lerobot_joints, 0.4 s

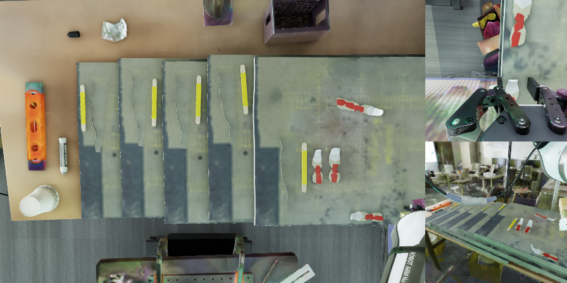R joints -29 24 -25 -112 15 134 25, 372 -492 124, 0 1 -100, 100 4 0, 46. Camera 614 9 1046, -6 -1 -100, 2 -100 1
{"j1.pos": -29.0, "j2.pos": 24.5, "j3.pos": -25.4, "j4.pos": -111.7, "j5.pos": 14.9, "j6.pos": 133.7, "j7.pos": 24.5, "grip.pos": 53}

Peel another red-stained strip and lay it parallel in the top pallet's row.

{"j1.pos": -28.6, "j2.pos": 24.3, "j3.pos": -25.6, "j4.pos": -111.9, "j5.pos": 14.0, "j6.pos": 133.9, "j7.pos": 25.4, "grip.pos": 3}
